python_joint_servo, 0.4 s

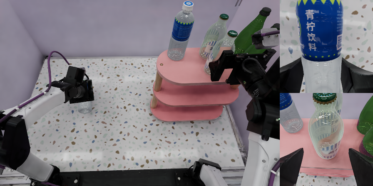R joints -19 55 87 -42 -23 -3, 279 -327 447, 98 8 -18, 7 -100 -2, 86. L joints -17 95 64 -29 -10 -21, 372 210 97, 54 1 -84, 11 -99 6, 62. Camera -84 -36 838, 55 -3 -84, -4 -100 2
right.servo_j([-0.337, 0.964, 1.511, -0.731, -0.403, -0.053])
right.gripper.move(0.086)
left.servo_j([-0.292, 1.651, 1.125, -0.498, -0.171, -0.373])
left.gripper.move(0.062)

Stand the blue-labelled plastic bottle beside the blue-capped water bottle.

right.servo_j([0.135, 0.932, 1.688, -0.846, 0.013, 0.022])
left.servo_j([-0.400, 1.333, 1.059, -0.173, -0.066, -0.299])
left.gripper.move(0.021)
